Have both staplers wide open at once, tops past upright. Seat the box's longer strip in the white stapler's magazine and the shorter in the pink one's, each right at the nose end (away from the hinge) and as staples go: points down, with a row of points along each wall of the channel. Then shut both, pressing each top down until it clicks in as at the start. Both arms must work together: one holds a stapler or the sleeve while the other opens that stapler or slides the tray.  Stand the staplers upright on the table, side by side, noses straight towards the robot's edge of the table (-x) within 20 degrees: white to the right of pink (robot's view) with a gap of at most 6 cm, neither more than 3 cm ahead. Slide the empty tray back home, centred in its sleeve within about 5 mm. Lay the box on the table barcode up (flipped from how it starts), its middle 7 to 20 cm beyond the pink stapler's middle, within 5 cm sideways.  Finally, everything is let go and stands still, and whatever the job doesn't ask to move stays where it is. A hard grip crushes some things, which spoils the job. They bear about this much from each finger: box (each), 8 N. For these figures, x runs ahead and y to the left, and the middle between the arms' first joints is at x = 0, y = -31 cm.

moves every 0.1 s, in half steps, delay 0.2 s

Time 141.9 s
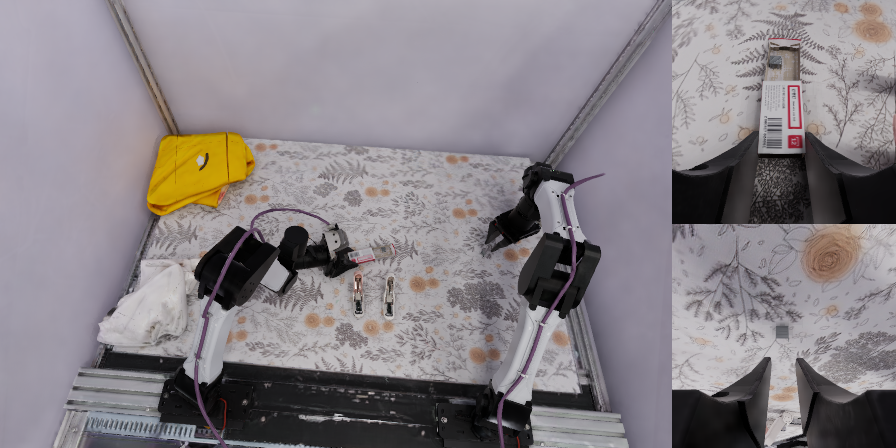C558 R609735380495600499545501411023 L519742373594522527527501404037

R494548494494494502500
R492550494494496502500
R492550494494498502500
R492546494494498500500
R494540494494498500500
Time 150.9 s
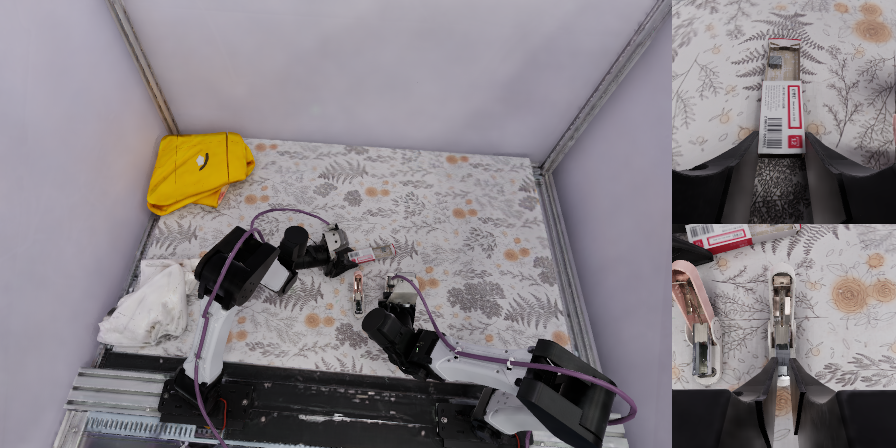C558 R539733338503552586600499498012 L519742373594522527527501404037

R504508500
R504508498
R504506498
hold
hold
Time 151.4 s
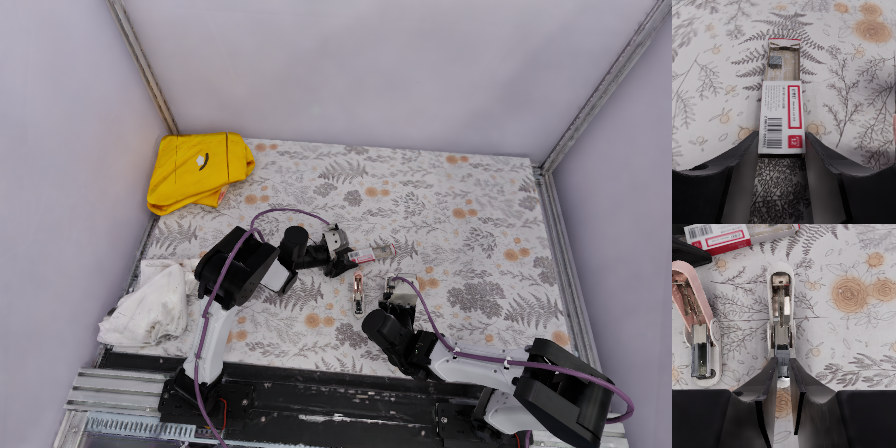C558 R539733338503551586600499497012 L519742373594522527527501404037

hold
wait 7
R500504498
R498506496496498500500
R498504496
R498502496
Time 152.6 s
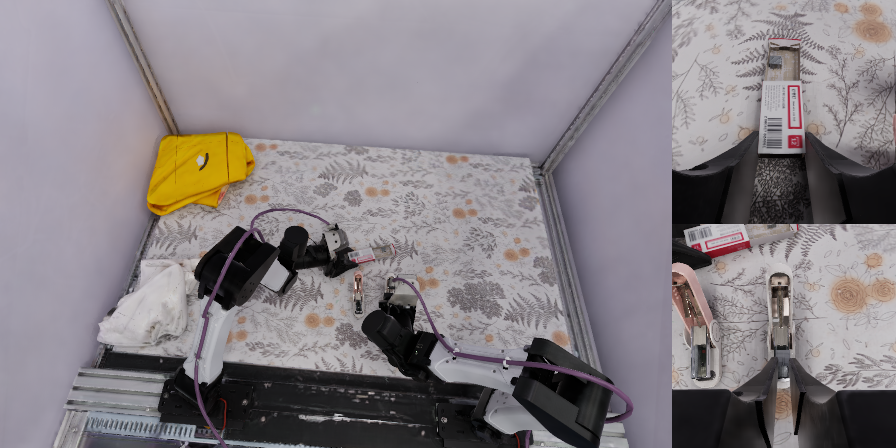C558 R539734338504550587600500496012 L519742373594522527527501404037

R498502498
R498502498
R498502498
R498502498
R496502498
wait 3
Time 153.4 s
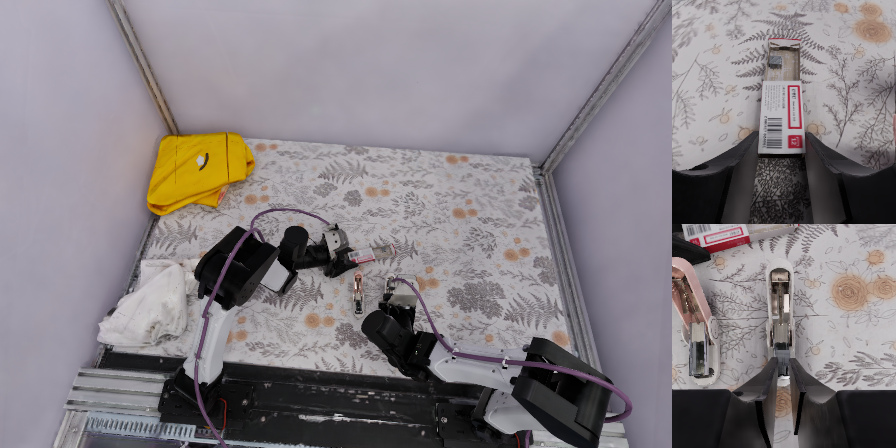C558 R539734338503551586600499497012 L519742373594522527527501404037

R498496502
R498496502
R498496502
R496496502502504508500
R494496502503506514500
R494496502503506512500
R496496502503504510500
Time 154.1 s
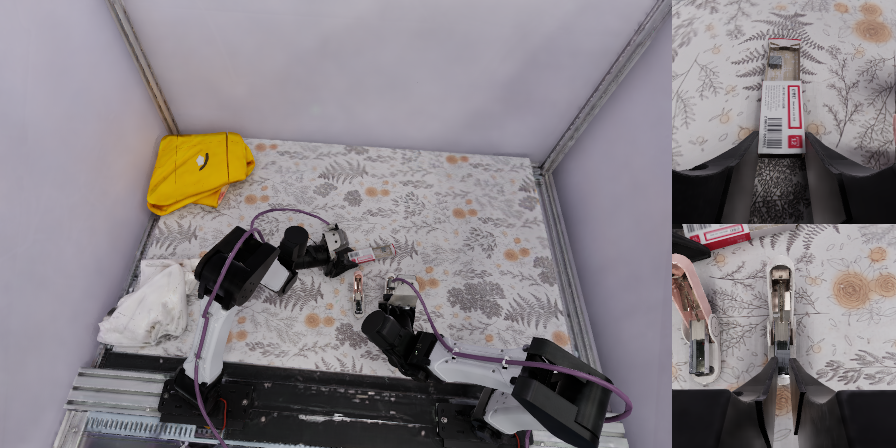C558 R539734337503551586600500496012 L519742373594522527527501404037

R498496502502500502500
R500496502502496496500
R500496502
R500496502
R500496502
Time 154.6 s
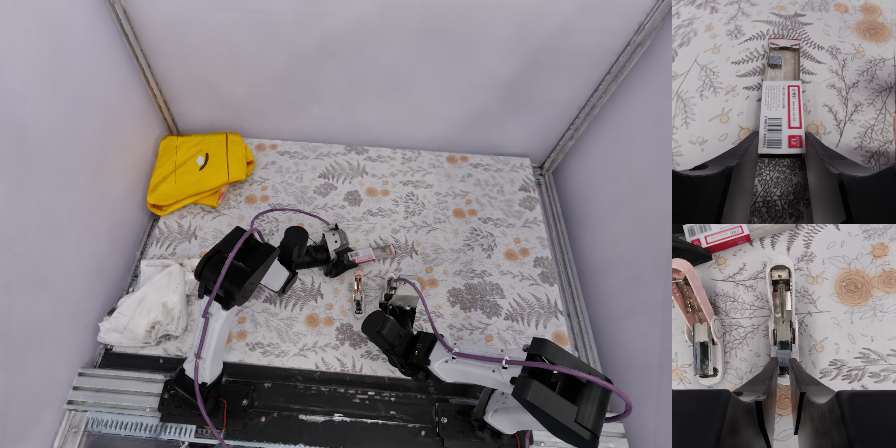C558 R539734337503551586600503495012 L519742373594522527527501404037

R500496502
R500496502
R498496502
R498496502
hold
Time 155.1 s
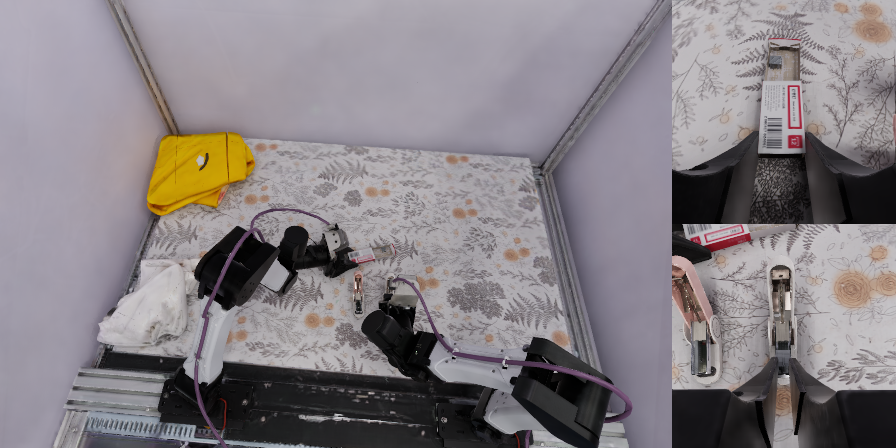C558 R539734337503551586600501496012 L519742373594522527527501404037

hold
hold
hold
hold
hold
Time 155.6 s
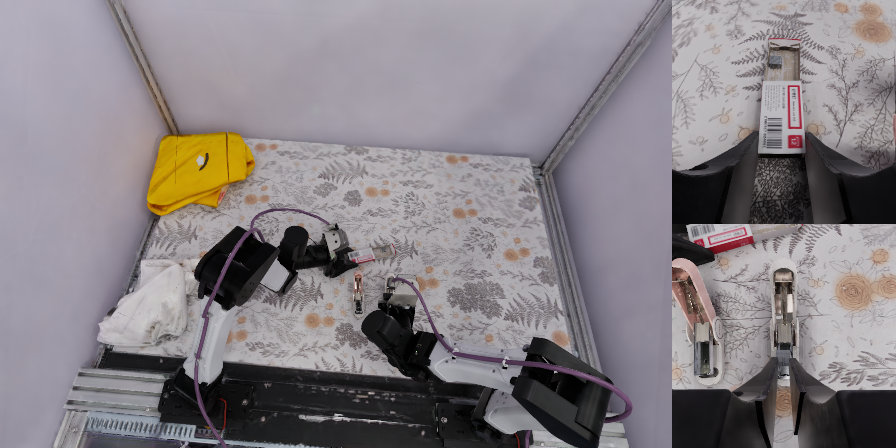C558 R538734338502551586600501497012 L519742373594522527527501404037

hold
hold
R504502498500498494500
R506502500499494488500
R506502500499494488500
R506502500499496490500
R502502500500500498500
R500500500500502504500
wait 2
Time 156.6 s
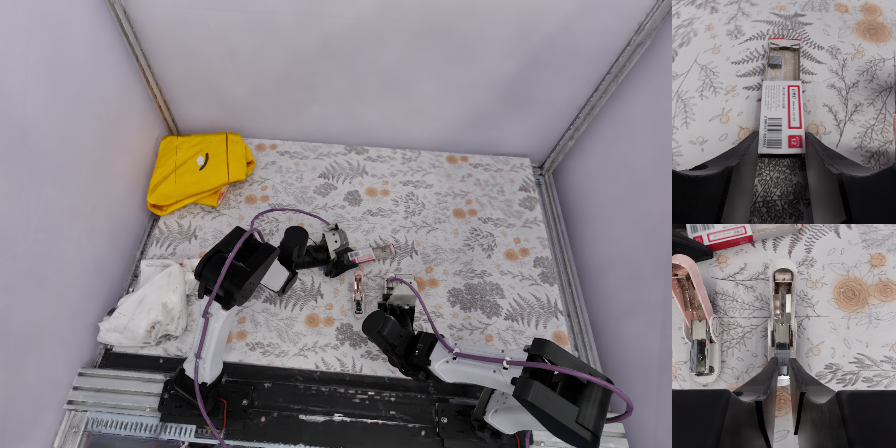C558 R539734338502551586600498499012 L519742373594522527527501404037

hold
hold
hold
hold
hold
hold
